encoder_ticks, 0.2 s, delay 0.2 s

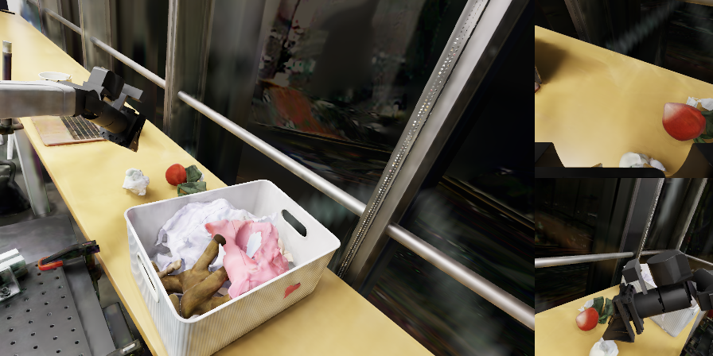R joints 39 138 128 -26 0 5, 492 409 144, 62 51 -59, 59 -80 -8, 45. Camera 281 -387 560, 62 62 -49, 77 -60 22
2495,3624,3502,1756,2046,2108,45

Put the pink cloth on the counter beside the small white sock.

2454,3490,3461,1746,2073,2172,44
